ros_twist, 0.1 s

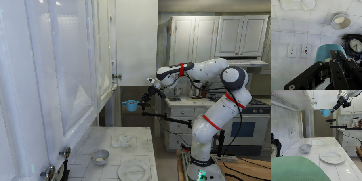R 406 -223 397, 64 23 -74, -34 94 -1, 9. Camera 261 850 758, 17 -96 -23, -99 -17 0

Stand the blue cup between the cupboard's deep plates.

twist: {linear: {x: 0.031, y: -0.114, z: 0.241}, angular: {x: 0.00, y: -0.02, z: 0.23}}
gripper: {position: 0.000}
